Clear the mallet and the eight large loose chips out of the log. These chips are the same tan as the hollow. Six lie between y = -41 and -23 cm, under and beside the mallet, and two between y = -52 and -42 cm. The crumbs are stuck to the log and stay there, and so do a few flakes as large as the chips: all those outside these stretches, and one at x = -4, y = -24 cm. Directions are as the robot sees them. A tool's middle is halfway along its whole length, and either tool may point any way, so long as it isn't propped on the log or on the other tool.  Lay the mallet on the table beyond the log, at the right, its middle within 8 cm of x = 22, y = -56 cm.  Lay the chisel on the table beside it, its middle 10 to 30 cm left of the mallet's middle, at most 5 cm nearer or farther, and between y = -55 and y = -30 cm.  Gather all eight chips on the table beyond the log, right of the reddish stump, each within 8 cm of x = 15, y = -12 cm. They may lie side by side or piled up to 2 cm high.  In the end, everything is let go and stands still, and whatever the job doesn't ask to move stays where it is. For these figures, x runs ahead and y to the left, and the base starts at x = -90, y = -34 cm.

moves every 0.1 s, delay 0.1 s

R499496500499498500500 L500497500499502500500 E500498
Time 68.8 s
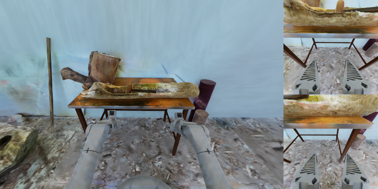C530 R562662411501566575600499499119e551602266 L451658413501563578600498500119e437601266 E500530

R498491500498496500500 L501492499498504500500
R495478501496491501500 L501478499495509500500
R493468502493487502500 L503467498493513499500
R495454503492484501500 L499454499492515500500
R495445503492483500500 L499450498491516500500
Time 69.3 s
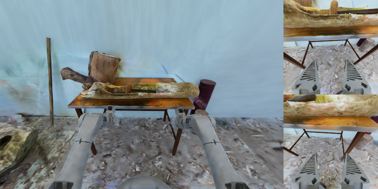C530 R559654409488572568599503514119e561600273 L453650411513569571599496486119e427597272 E500530

R498443502493484500500 L496449497491516501500
R503445501492484500500 L492452496491516501500
R508448495490482499500e596428547 L486455490488518502500e420396540
R516441493488480499500e588415549 L477450487487519502500e432384540
R526440494488481499500e574409544 L467448489487518503500e449383535
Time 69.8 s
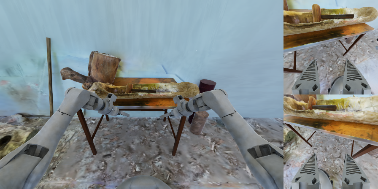C530 R548636406466580550590511543119e588585291 L461634406534578552590489458119e404573289 E500530

R535440505493486499500e549418533 L459447500491514502500e472399527
R522452505495488498500 L473454504494512503500
R514461502495488496500 L482462503495511506500
R508468499494491491500 L490469499494508510500
R507472498495494486500 L491473498494505514500
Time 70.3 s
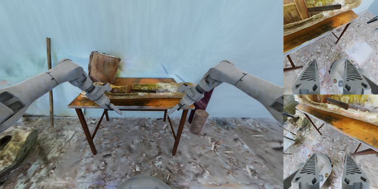C530 R556620400461589524576517563119e606552307 L451620399539589525577484438119e395532304 E500530

R504479493494495484500 L494479492493505516500e527438525
R505480492493495484500 L492475494494505516500
R507473496495495484500 L492472494495505515500
R503472493495494485500 L494473490495506515500
R500474491496493486500 L495474488496507514500
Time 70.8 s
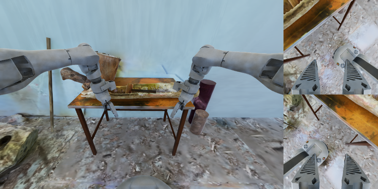C530 R560616391486599505572506569119e600530317 L446616389513599506574494433119e408507315 E500530

R496476489496491487500 L497475486497509513500
R494479488501487493500 L498478486501513506500
R493481488506483499500 L500481486505517500500
R495484486507481501500e531471477 L496483488507519498500e471475471
R494484486507481502500e528469475 L496484486507519498500e474475469
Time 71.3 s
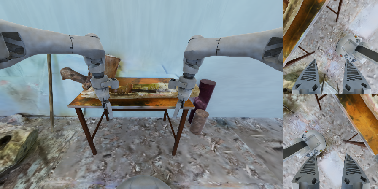C530 R559609383499600503556498583119e599514318 L444608380501600504558503418119e412492312 E500530

R488476490508481503500 L500477489508519497500
R488477487508481502500 L498478489508519498500
R487479484507481502500 L499479487507519498500
R485479483506481502500 L500478486506519497500
R485479485506482502500 L500478487506517497500
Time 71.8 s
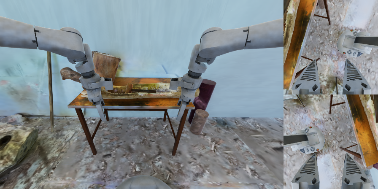C530 R554600375493599513526489596119e610504307 L442601373507599513528511405119e399484296 E500530

R485480487506483502500 L500479489506516497500
R489485491504488502500 L501484493505512498500
R493490495503493501500 L502489497504507499500
R497496498502497500500 L501494499502503499500
R499499499 L501498499
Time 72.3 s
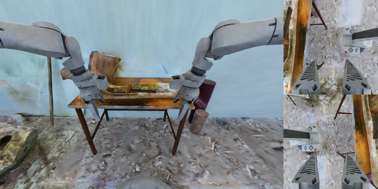C530 R548594370487598518506483598119e616501299 L441594368513598518509517402119e391484285 E500530

L500499500
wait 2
B505499500
B510499500
B515498500
B519498500
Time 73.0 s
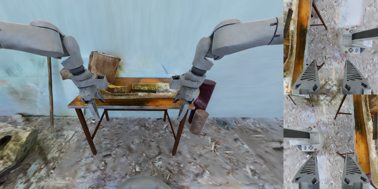C530 R548594370487598518506482598119e616501300 L442594369513597519508518402119e390484284 E500530

B521498500
B521497500
B522497500
B522496500
B522496500
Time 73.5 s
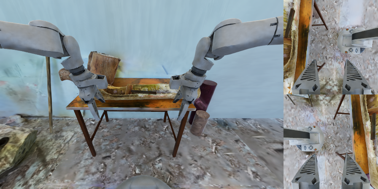C530 R551595365488598518507482598119e618503294 L444595365513597518507518402119e392486281 E500530

B522496500
B522496500
B521496500
B521496499
B521496499
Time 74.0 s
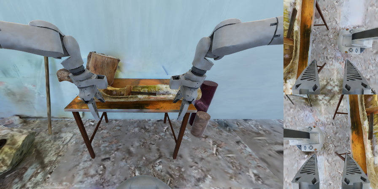C530 R550594366487598518506482598119e617502296 L443594365513597519508518402119e392485281 E500530

B522496500
B522496500
B522496500
B522496500
B522496500
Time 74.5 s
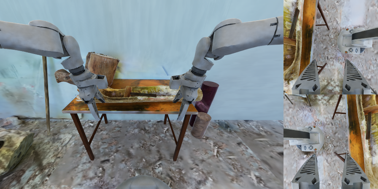C530 R551595369487598518506482598119e618503298 L444595368513597519508518402119e392486284 E500530

B522496499
B522496499
B522496500
B521496500
B521496500
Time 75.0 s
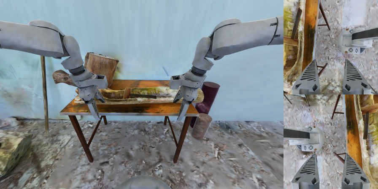C531 R552595366487598518506482598119e620503295 L446595364513597519508518402119e394485280 E500530

B521496500
B522496500
B522496500
B522496500
B522496500
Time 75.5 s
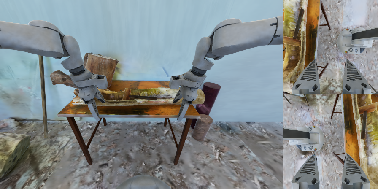C530 R551596365488598518507482598119e618504293 L444596365513597518507518402119e392487281 E500530

B522496500
B522496499
B522496499
B522496500
B521496500
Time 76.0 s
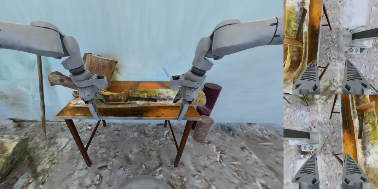C529 R551595369487598518505482598119e620503298 L445595367513597519509518402119e394485282 E500530

B521496500
B521496500
B522496500
B522496500
B522496500
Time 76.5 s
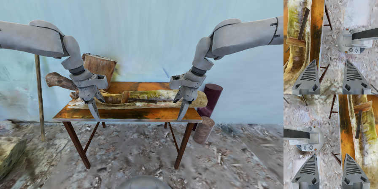C530 R546591368487598518505482598119e614498298 L439591366513597519508518402119e388481282 E500530

B522496499
B522496499
B522496500
B522496500
B522496500
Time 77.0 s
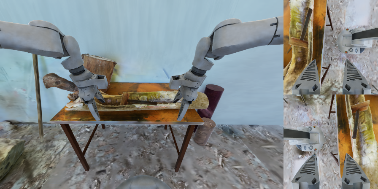C531 R551597369487598518504482598119e620505300 L445597366513597519510518402119e395487281 E500530

B521496500
B521496500
B521496499
B522496499
B522496500
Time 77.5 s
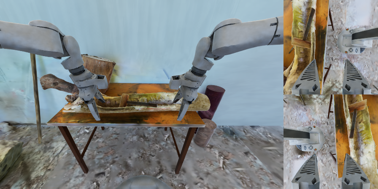C530 R551595367487598518506482598119e618502296 L444594367513597518508518402119e392485283 E500530

B522496500
B522496499
B522496499
B522496500
B522496500
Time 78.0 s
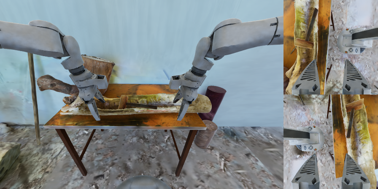C530 R547591371487598518506482598119e615499300 L441591370513597519508518402119e389482286 E500530

B522496499
B521496499
B521496500
B521496500
B522496500
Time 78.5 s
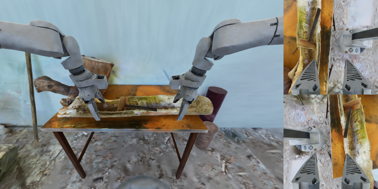C530 R553596368488598518506482598119e621504297 L447596368513597518507518402119e395487284 E500530

B522496499
B522496499
B522496500
B522496500
B522496499
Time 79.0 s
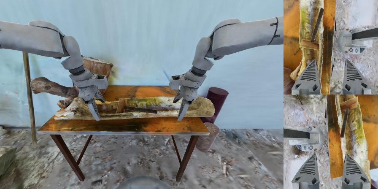C530 R550594368487598518506482598119e618502297 L444594367513597519508518402119e392484283 E500530

B522496499
B522496500
B522496500
B521496499
B521496500
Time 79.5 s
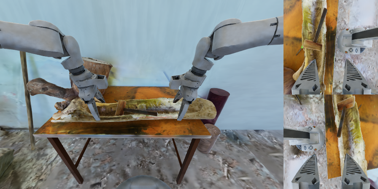C530 R551597367487598518506482598119e619505297 L444597366513597519508518402119e393488281 E500530

B521497500
B522497499
B522496499
B522496500
B522496500
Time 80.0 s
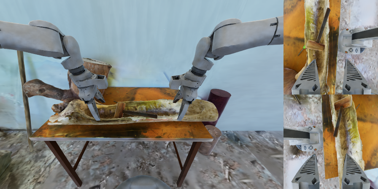C530 R549598366488598518506482598119e616506295 L442598366513597518507518402119e390489282 E500530

B522496499
B522496499
B522496500
B522496500
B521496500
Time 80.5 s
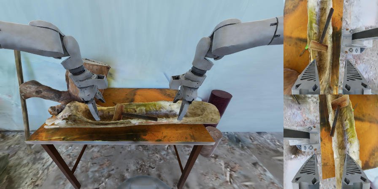C530 R552594368487598518505482598119e620502297 L445594366513597519508518402119e394484282 E500530

B521496499
B521496499
B522496500
B522496500
B522496500
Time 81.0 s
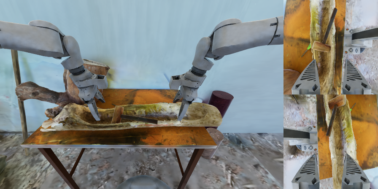C530 R552596372487598518506482598119e620504301 L446596371513597519508518402119e394487286 E500530

B522496500
B522496499
B522496499
B522496499
B522496500
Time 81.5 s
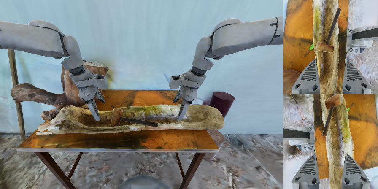C531 R549596366487598518506482598119e617504295 L443596364513597519508518402119e391486280 E500530

B522496500
B521496499
B521496500
B521496500
B522496500
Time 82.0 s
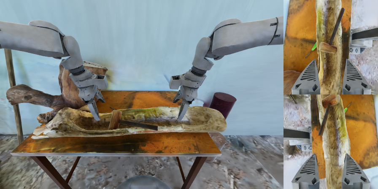C530 R549596368487598518506482598119e617503297 L442596367513597519508518402119e391486283 E500530

B522496499
B522496499
B522496500
B522496500
B522496499
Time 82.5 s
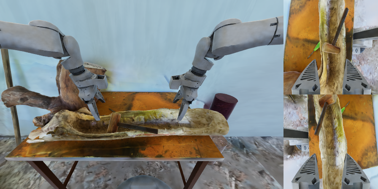C531 R554596365487598518506482598119e622503294 L447595364513597518508518402119e396486280 E500530

B522496499
B522496500
B522496500
B521496500
B521496500
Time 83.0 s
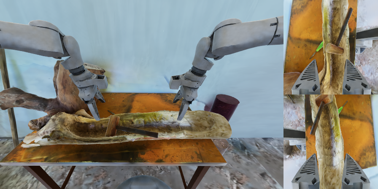C531 R550596368487598518506482598119e618503297 L444596367513597519508518402119e392486283 E500530

B521496499
B522496499
B522496500
B522496500
B522496499
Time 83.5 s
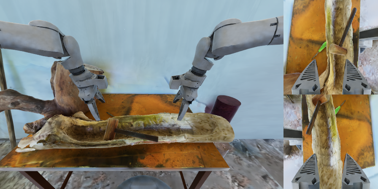C530 R553597366487598518505482598119e621504296 L446596364513597519509518402119e395487279 E500530

B522496499
B522496500
B522496500
B522496500
B521496499
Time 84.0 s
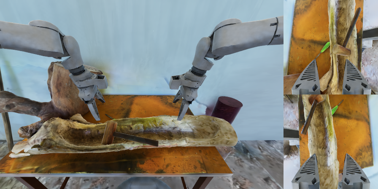C530 R550595368488598518507482598119e616503296 L443595369513597518506518402119e390485285 E500530

B521497499
B521497500
B522497500
B522496499
B522496499
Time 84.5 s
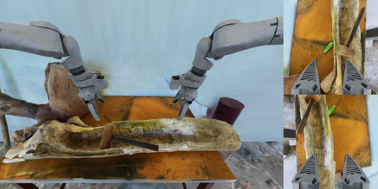C530 R546596367487598518506482598119e614503296 L439595366513597519508518402119e388486282 E500530

B522496500
B522496500
B522496500
B522496500
B522496499
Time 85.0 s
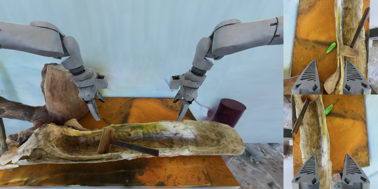C531 R550598367487598518506482598119e618505297 L443598366513597519508518402119e392488282 E500530

B522496499
B522496500
B521496500
B521496499
B516496500
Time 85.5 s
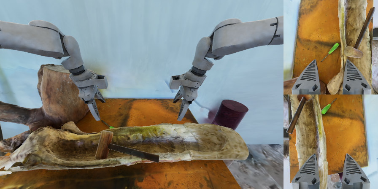C530 R551591367488598518506482598119e619499296 L445591367513597518507518402119e393481282 E500530

B512497500
B507498500
hold
hold
hold
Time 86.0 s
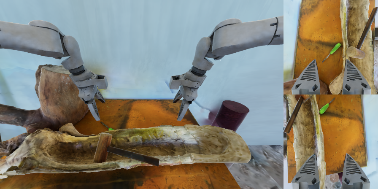C530 R556596369487598518506482598119e624504298 L449596368513597519508518402119e398487283 E500530

hold
R494500496
R489501492501500501500
R480502484502500502493
R474504479503501502493
R476504479503501501500
R477506478503501501494
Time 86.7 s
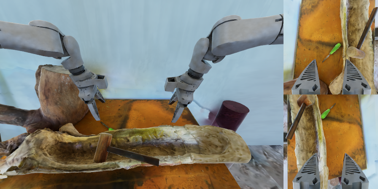C530 R547596363485596523507478597111e623505299 L449596368513597519508518402119e398487283 E500530

R474506477503501502494
R473507475502500501500
R484505483e493491505
R483505484502500500493e492487504
R474499484505500502493
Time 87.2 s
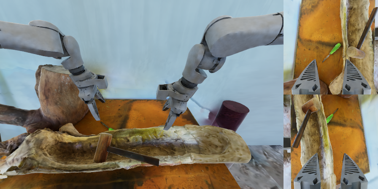C530 R535599353483595527509474596103e620505303 L449596368513597519508518402119e398487283 E500530

R469500479505500502500
R479501486503500501500
R479502486503499501493
R474502481503500502493e483482506
R469502477504500502500e478480509
